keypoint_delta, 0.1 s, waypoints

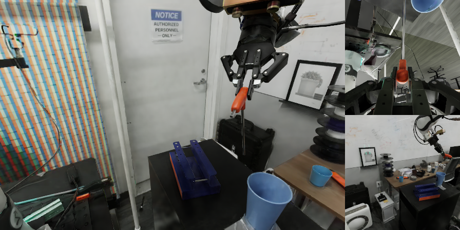R 145 105 338, -33 73 -61, 83 -9 -55, 18. Camera 446, -1 41 91, 100 2 0

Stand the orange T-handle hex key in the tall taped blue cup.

R542515444516499491486503512
